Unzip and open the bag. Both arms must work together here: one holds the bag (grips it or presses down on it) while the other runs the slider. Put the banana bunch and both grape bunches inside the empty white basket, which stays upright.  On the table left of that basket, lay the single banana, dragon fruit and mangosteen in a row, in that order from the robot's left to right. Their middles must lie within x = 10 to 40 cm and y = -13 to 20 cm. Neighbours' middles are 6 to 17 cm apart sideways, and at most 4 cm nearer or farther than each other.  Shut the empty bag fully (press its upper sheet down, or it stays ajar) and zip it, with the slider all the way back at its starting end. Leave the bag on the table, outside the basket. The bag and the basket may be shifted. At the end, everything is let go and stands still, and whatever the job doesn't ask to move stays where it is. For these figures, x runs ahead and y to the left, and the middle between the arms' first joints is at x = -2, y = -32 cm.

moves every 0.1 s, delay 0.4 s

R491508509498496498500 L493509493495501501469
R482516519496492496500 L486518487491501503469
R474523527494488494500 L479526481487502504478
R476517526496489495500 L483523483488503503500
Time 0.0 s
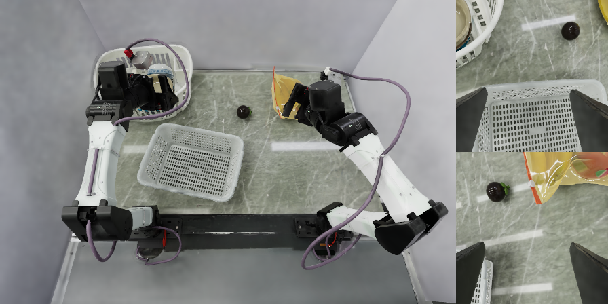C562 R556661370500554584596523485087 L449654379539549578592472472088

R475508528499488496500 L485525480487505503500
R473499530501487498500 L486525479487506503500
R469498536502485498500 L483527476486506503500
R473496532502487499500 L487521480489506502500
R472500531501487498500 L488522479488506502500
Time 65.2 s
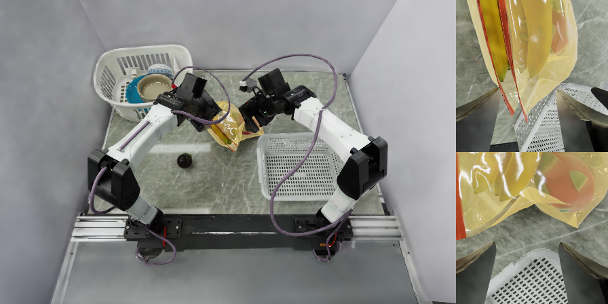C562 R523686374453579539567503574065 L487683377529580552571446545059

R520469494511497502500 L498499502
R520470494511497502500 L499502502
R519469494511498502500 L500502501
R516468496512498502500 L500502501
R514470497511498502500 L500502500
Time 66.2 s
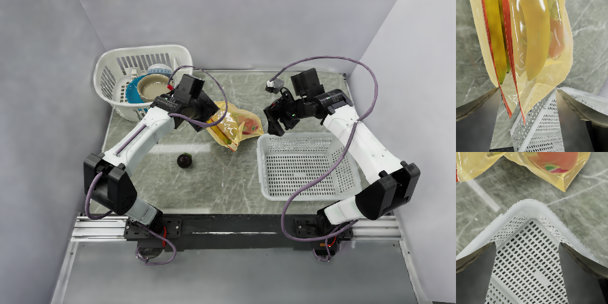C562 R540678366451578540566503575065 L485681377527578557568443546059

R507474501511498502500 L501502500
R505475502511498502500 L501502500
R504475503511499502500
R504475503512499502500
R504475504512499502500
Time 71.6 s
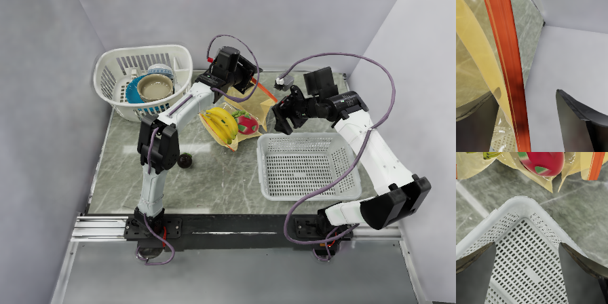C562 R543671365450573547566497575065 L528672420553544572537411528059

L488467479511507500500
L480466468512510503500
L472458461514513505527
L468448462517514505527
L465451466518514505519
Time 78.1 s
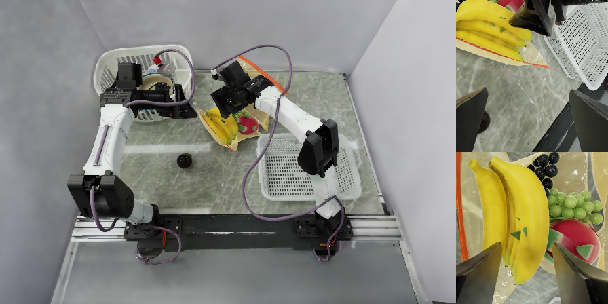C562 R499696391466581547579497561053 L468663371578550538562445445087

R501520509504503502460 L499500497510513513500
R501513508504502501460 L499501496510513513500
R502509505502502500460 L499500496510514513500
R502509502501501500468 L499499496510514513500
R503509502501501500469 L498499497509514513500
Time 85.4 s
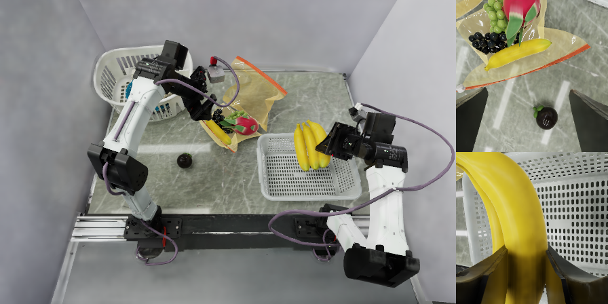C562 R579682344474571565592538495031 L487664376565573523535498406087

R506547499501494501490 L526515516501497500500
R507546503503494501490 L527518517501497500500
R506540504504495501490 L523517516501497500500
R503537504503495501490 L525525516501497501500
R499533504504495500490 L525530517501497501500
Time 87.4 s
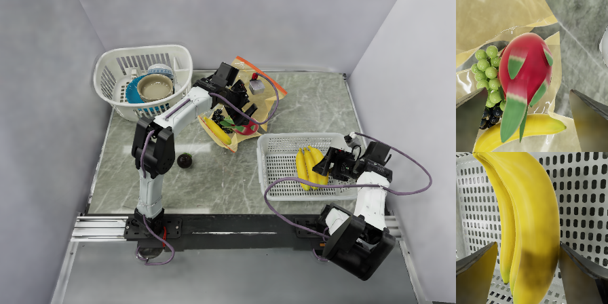C562 R586711338468572561591541499062 L517695391564572526539498408087

R502481493 L499512499
R502482493 L499512498
R501483493 L500509499
R501484493 L500505499
R500486494
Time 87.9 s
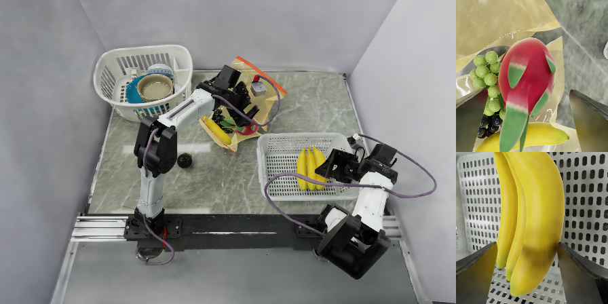C562 R587709336467572561591542500062 L518697391564572527539499408087

R499488496
R499489497
R499489499
R500489499
R500489500
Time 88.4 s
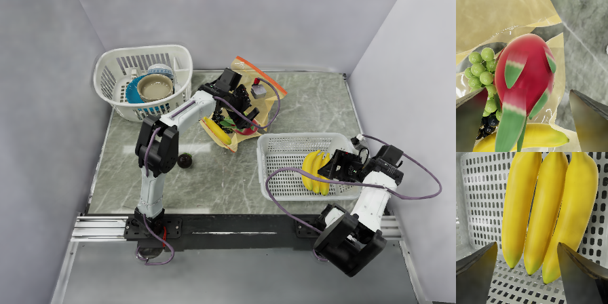C562 R588706334467572561591542501062 L518700391563573526540498408087

R500491500
R499495499
R499499498
hold
hold
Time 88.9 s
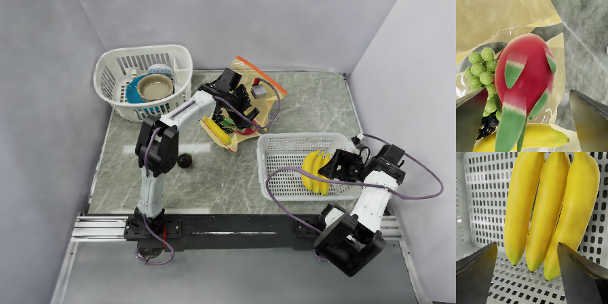C562 R588704334467572561591541501062 L518700391563573526540498408087

hold
hold
hold
hold
R501491500501495497500 L504512504500505500500
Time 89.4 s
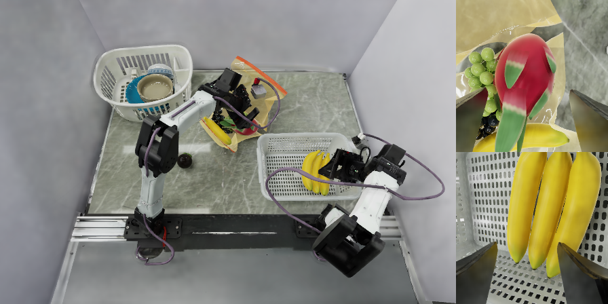C562 R588704334467572561591542501062 L518700391563573526540498408087

R502483498503490494500 L508526508500510500500
R502478497503487493500 L512536511500512500500
R501474493504482492500 L512543511500512500500
R499473490503479491500 L512538511502511499500
R497471489503477490500 L510527510504508497500
R494471490503475490500 L508524508504506496500
R489476492503474490523 L505519506502504497460
R485480495502474490523 L503515504501503498460
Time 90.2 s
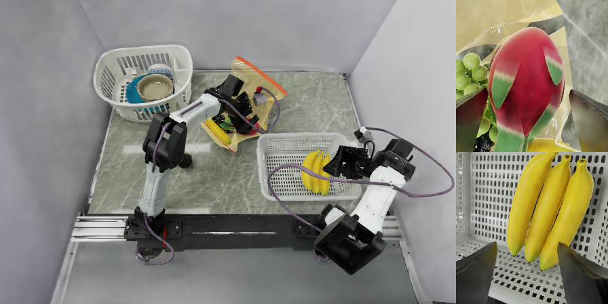C562 R590694334466571561594531517062 L520714392562576518532496405087

R480485500502474490516 L501513502500502499460
R479488504502475489500 L500512502499502499460
R478494509502477488500 L500497502499502500460
R478497513502478486500 L500482502499502500460
R480500518503481486500 L498467501
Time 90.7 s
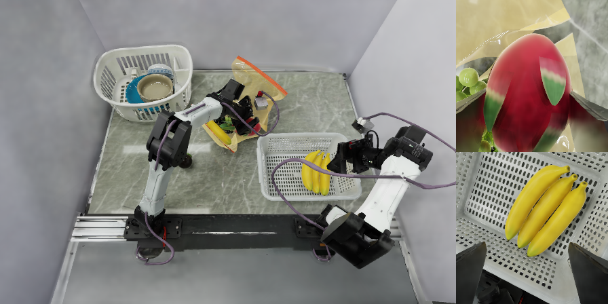C562 R588682335458572556587514547085 L523717393565573519529499404077

R484499522504484486500 L496454500
R491500522503490488500 L495454499
R492500522504492489500 L491449496
R492499522504492489500 L487443494
R489499522505491489500 L485434493
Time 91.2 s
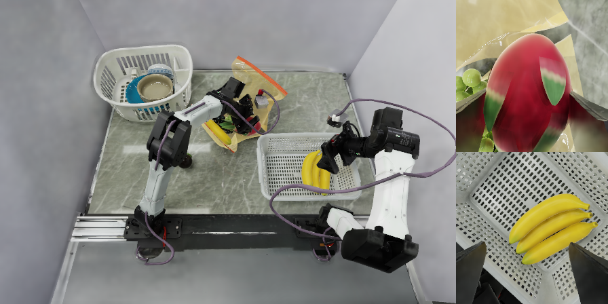C562 R576678338450575544567501574085 L523713394565574518528498404077

R493499518504494491500 L488439495502501497490
R493499518504494491500 L488434493503501497490
R492499519505493491500 L488432491503501497490
R488498522505490490500 L487429490502501497490
R492499519505492491500 L488439491503501497490
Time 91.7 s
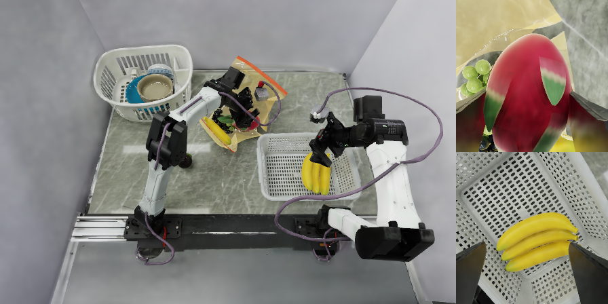C562 R570677344451578538553492585085 L520702393564576516528496404077

R489499522506489489500 L489454491502501497490
R484498524508486488500 L491471490
R486498521507488489500 L493477491
R487498523507488489500 L495476494502502498490
R490498522507489489500 L496475496503502497490
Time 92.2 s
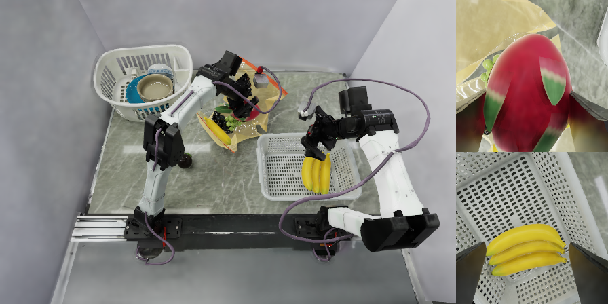C562 R565676349452580535542486590085 L518687393565574517528498404077

R488497522507488489500 L497475497503501497490
R491500516506491491500 L498479499503501497490
R494501513505493492500 L499485499503500498490
R495501512505494493500 L501495500
R493500513505494493500 L501504500
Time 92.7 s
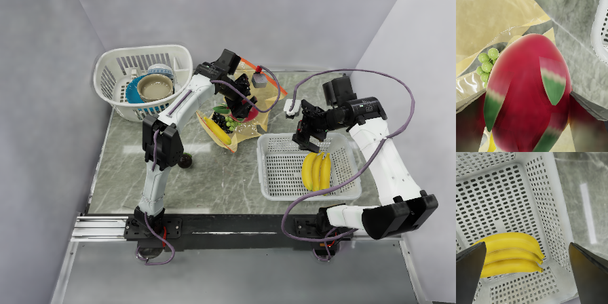C562 R558675355453583531522477595085 L516685391564575515527496404077

R493501513504494493500 L501508501
R494501512504494493500 L501509501
R494500512504495493500 L501509501
R495501510503495493500 L501509501
R497502508503496494500 L501508501
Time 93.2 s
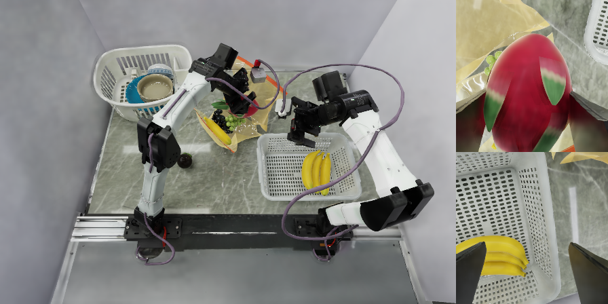C562 R555674358455584529512473596085 L516679391567572518527499404077

R499503505502498495500 L501506501
R501504503501499495500 L501504502
R501503502501500496500 L501503502
R501503502500500496500 L500502502
R501503502500501496500 L500503501
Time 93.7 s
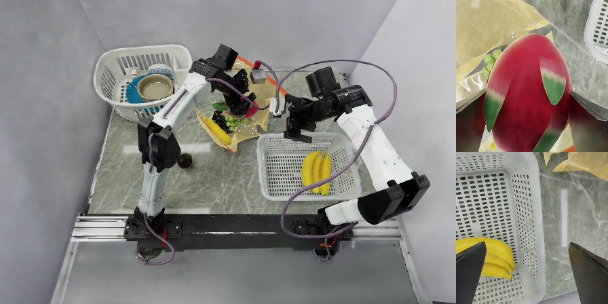C562 R553673361455585529505470595085 L516680391566573517527498404077

R501503502500501497500 L500503501
R501503501 L500503501
R501502501 L499503501
L499503501
L500503501
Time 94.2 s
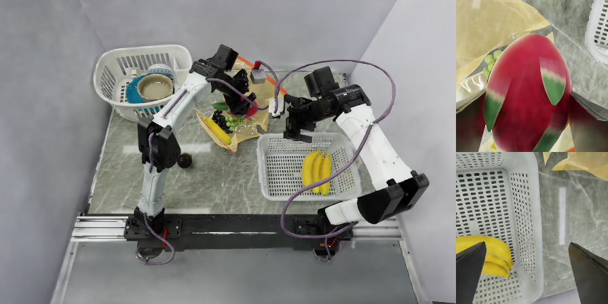C562 R553674362458586529503469595085 L516680391566573517527499404077

L500503500
L500502500
L500502500
L500502500
L500502500
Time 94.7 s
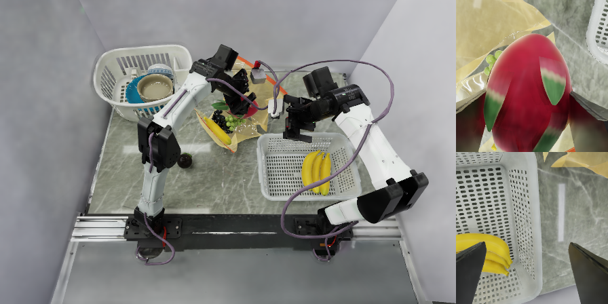C562 R553674362459586530503469595085 L516680391566573518527499404077

L500502500
hold
hold
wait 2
L489499490498493497490
L478498480497486495490
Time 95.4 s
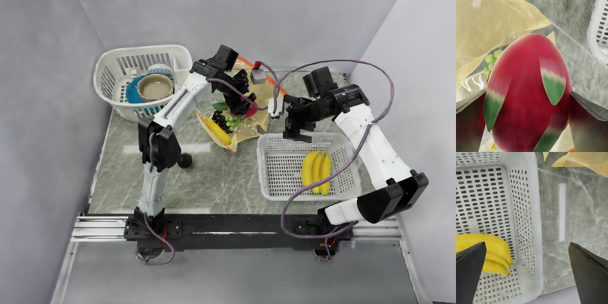C562 R553674362459586530504469595085 L516681391566573518527499404077

L478494479497486494490
L475471483503482490490
L476457489508480486490
L478466490506483489490
L476471486504481489490
L476475487503479489490
L478484487502482491490
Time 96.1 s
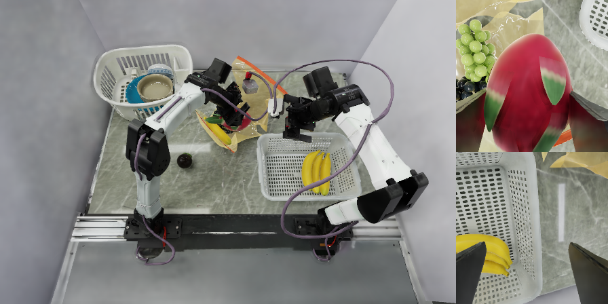C562 R553674362459586530504469595085 L507687382564574520541489410077

L474480485502480490490
L473476487503479489490
L477481488502482491490
L472482487502480490490
L470483488502478489490
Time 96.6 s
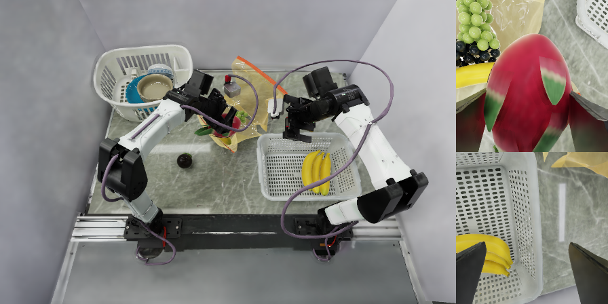C562 R553674362459586530504469595085 L498684374564570533559483421077

L462491484499475489490
L458490485499473489490
R489503504501498499500 L458490491500473488490
R477506509501496498500 L457494493500473488490
R467508513502494497500 L455499497499473489490
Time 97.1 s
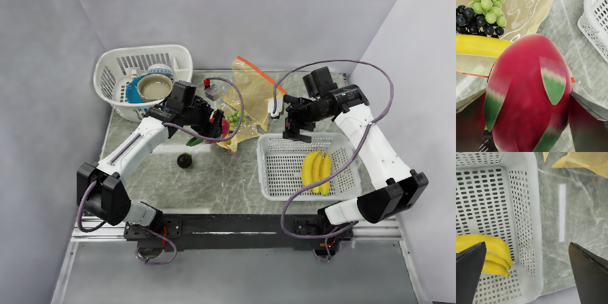C562 R553674362459586530504469595085 L485683366560566545575475438077

R466507518503495496500 L455501499498474489490
R479499518505498497500 L470499502500481492490
R480492521508499498500 L471501504500482492490
R478489522509499498500 L469502505500482491490
R481488520509499498500 L473501504501485493490
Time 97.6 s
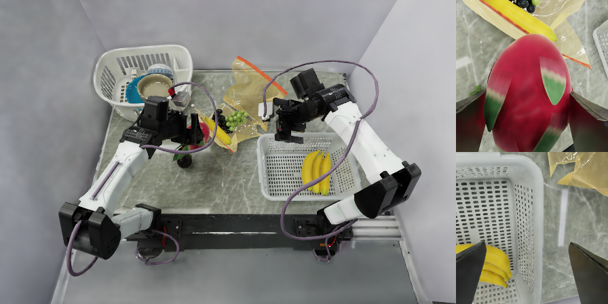C562 R544680362458588522495473596085 L467684362549562561587463468077

R478492522508498498500 L468501505501483492490
R478495523507498497500 L470501504502484491490
R482492522507499498500 L475500504502487492490
R479493524507498498500 L470502504502485492490
R479494525508497498500 L470501505502485492490
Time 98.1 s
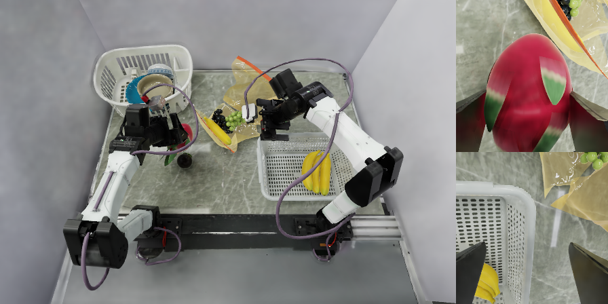C562 R535683366460589522489472595085 L454687363537563568589456492077

R484491523508498499500 L476501504502488493490
R481494525508496498500 L474505504501485493490
R480496528508495497500 L476509505501484492490
R476496533508494497500 L479523504502487493490
R476499533508494496500 L481532504502491495490
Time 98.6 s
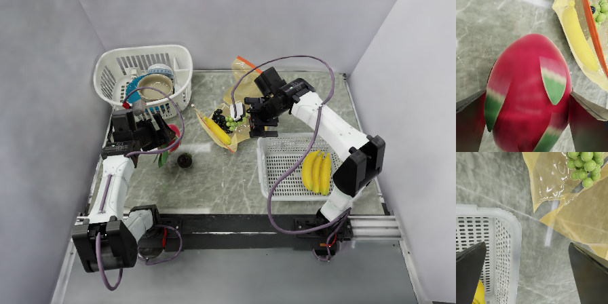C562 R526686372462590521484471594085 L440692364526563573584448515077

R484497526507495497500 L489527505504497498490
R486496525507495497500 L495527507505500499490
R486494525507495497500 L498526509507501500490
R486493524507495497500 L499525509507502501490
R486500523506494496500 L499524508507502501490
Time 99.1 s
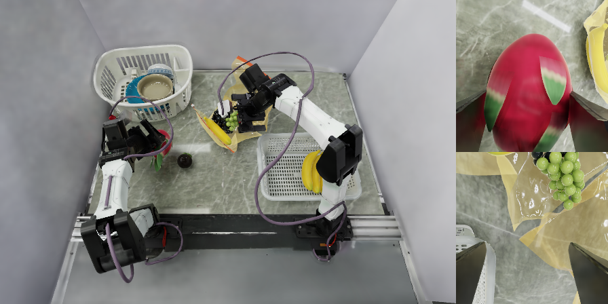C562 R517690381463590521477469592085 L432703363519565573577444530077

R487504523505494494500 L498518510508501501490
R486507524505493494500 L498507510509501502514
R485509525505493495500 L498499509508501502511
R491516517504495495500 L498492509507501501511
R496519513504496496500 L499494506505501501500
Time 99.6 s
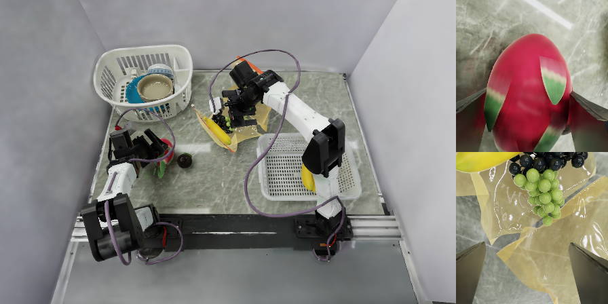C562 R510693389463590522471466590085 L432716363520565573576443530077

R499522509504497497500 L498483497504501500500
R500526509505498498500 L496470489503501500500
R500520508505499498500 L496469487
R499505510506499499500 L497462485502502501500
R498491511507499501500 L499461482500503501500
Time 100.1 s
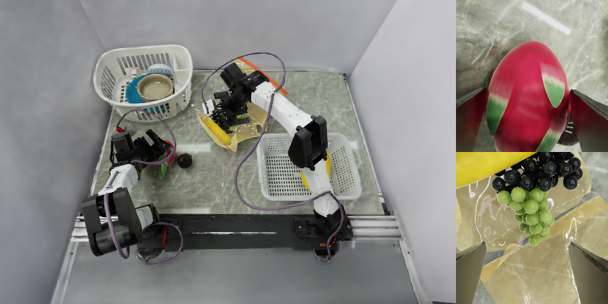C562 R505703395465591521465467588085 L432717364519562576577442528087

R499488510506499501500 L501471482498503500500
R501489508505500500500 L502471482497506504463
R502490507505500499500 L504474482496509507463
R502490506504500499500 L504473483494513513474
R502491506504500499500 L503471484495516518500
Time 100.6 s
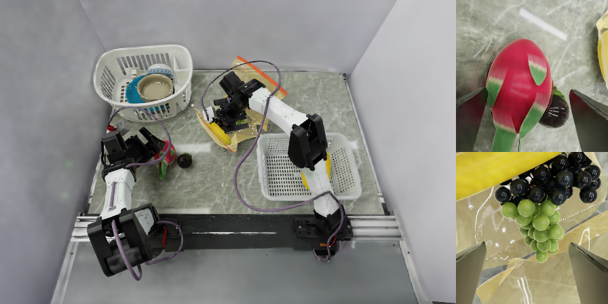C562 R504710395465592520464467587085 L429704360517559579577442527087

R501491505503500500500 L504473485494518521500
R500491504 L503478484493519523500
R499491503 L502481483491519523500
R499492502 L500482483491518524500
R500494501 L499483483491516523500
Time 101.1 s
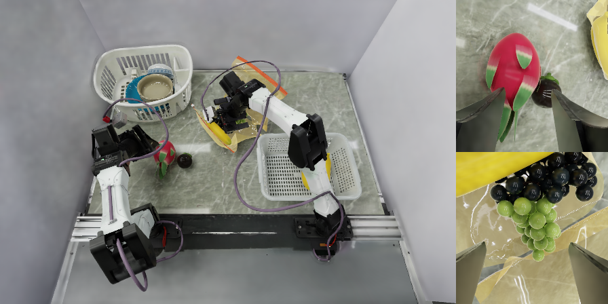C562 R505710396467592522464466587085 L430692357519563575587453517050

R500496500 L499485484492515521500
R500497500 L497488485493512519500
R500497500 L496493488494508514500
R501498499 L496494489495507512500
R501499499 L496492490496506511500
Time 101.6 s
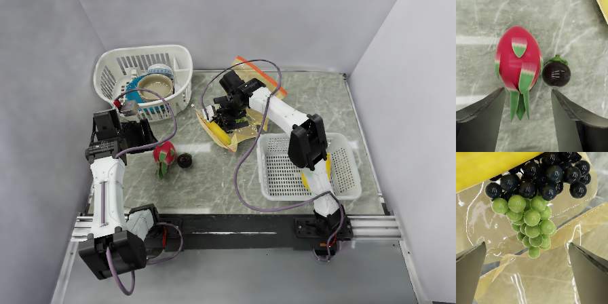C562 R505709397466591523464465586085 L432684355518572567597477499050

L497489492497507511500
L498487493497507511500
L498487493497507511500
L498491493497506509500
L497494493498504506500
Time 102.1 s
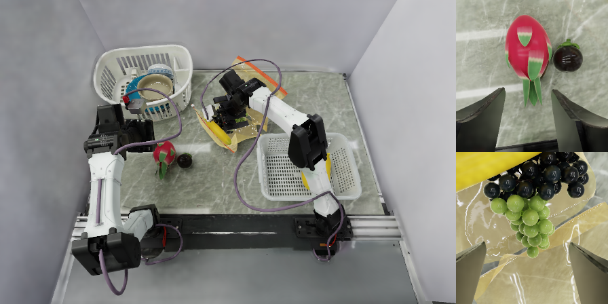C562 R504708397466591524464464586085 L432681352514577562599490491050

L497496494498502504500
L497496495499501503500
L498495496500501503500
L498495497500501503500
L498495497
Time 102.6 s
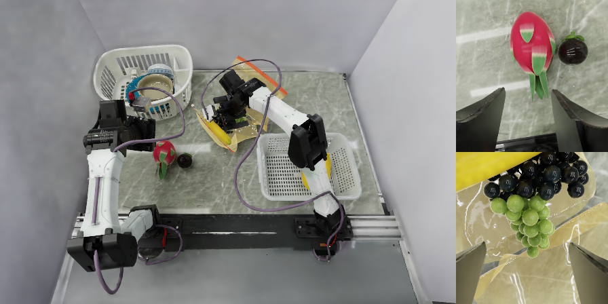C562 R504708397466591524464464586085 L432679352512579560599496485050

L499496498
L500498498
hold
hold
hold
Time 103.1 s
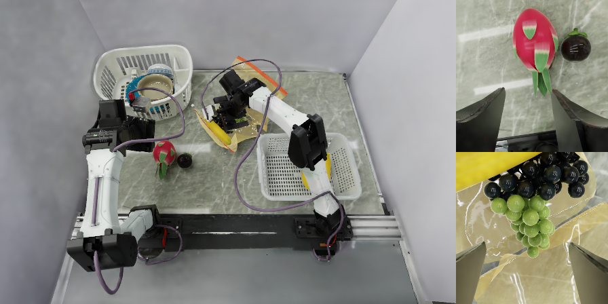C562 R505708397466591524464464586085 L431678351510580559599499484050

hold
hold
hold
R503513509501497499500
R505524518501494498500
